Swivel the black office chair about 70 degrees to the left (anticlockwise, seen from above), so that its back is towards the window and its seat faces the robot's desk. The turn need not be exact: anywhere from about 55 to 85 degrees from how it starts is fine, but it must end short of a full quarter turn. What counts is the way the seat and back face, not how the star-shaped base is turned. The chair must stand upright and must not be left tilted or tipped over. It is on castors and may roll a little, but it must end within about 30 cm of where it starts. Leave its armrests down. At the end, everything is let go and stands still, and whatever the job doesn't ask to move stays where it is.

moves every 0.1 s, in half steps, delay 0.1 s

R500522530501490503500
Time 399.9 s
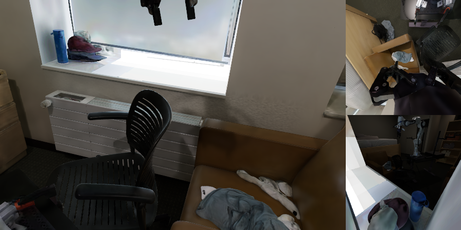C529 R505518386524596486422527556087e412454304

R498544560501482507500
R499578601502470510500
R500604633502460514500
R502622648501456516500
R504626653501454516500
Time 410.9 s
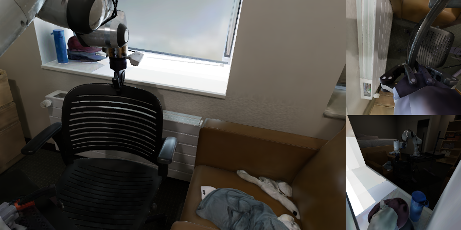C529 R448612497501600499496499400026e441506385

R496502507
R494502508
R494502508
R494502508
R494502508502502501534
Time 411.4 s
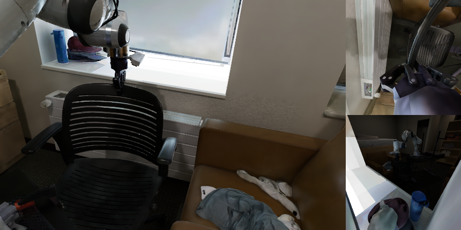C529 R449612497500600498495498400025e441507385

R494502508502502501534
R494502508502502501534
R498500504501500498526
R503492499500500496516
R504486497500500496506
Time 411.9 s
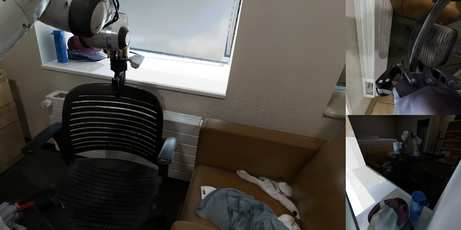C529 R447614498498600500494500400056e441508385

R505486496
R504490493
R504492493
R503494490
R503496490
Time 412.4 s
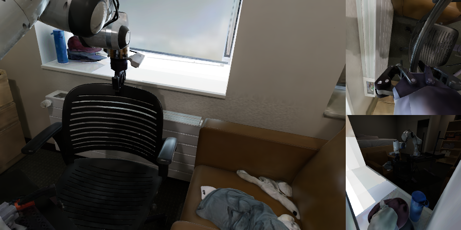C529 R448613499498600501494501400059e441508385

R503498490
R503500490
R503450490496500498528
R504402493498500499529
R504356493498500499526
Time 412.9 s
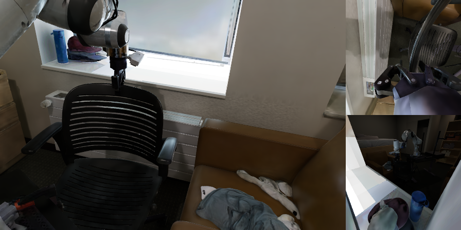C529 R448611498500600500494500400066e441506384

R499332493497500501516
R493376492498500504506
R489432494499500506500
R490482497498500508500
R490512497497500510500
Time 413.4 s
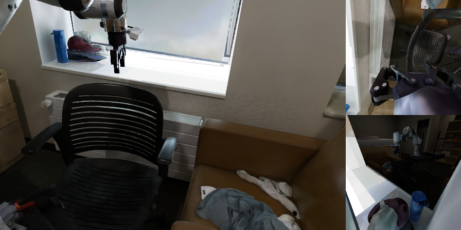C529 R449586498504600501494501400087e439496380

R490518497497500510500
R491514500497500510500
R494510503500500509500
R496504507501500507500
R498500508
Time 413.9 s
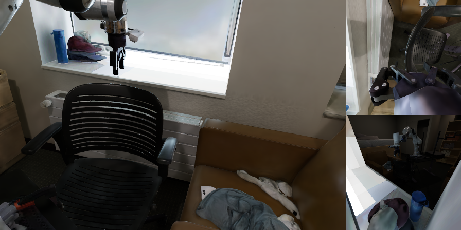C529 R448588497502600499493499400087e439496380

R498496508
R498496508
R499498506
hold
hold
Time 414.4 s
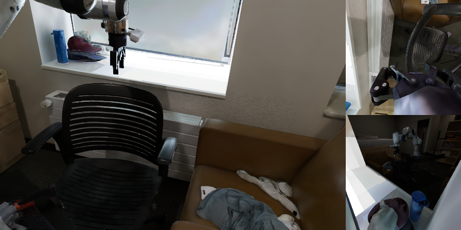C529 R448588498500600500493500400087e440497380

hold
hold
hold
hold
hold
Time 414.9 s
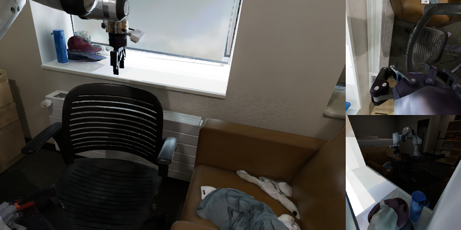C529 R448588498499600500494500400087e440497380

hold
hold
hold
hold
hold
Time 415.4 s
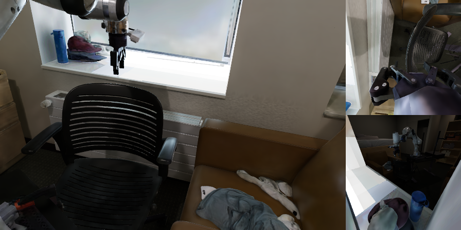C529 R448588498499600500494500400087e440497380

hold
hold
hold
hold
hold
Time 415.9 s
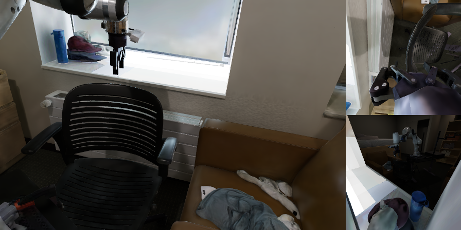C529 R448588498499600500494500400087e440497381

done
